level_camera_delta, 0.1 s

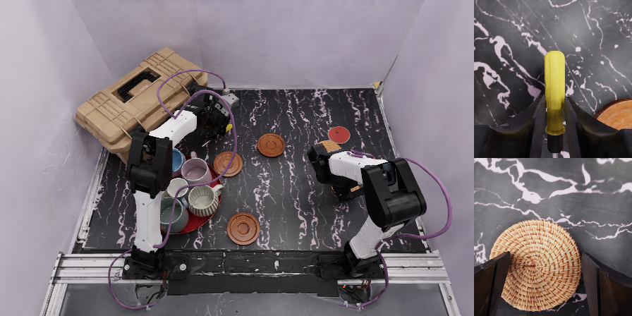R 373 924 437, 78 61 15, 14 6 -99, 76. L -78 887 661, 49 76 44, 69 -3 -72, 18. Camera 947, -2 86 52, 100 2 0

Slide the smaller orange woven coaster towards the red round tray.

R449510485489491513499 L498530530508495497485
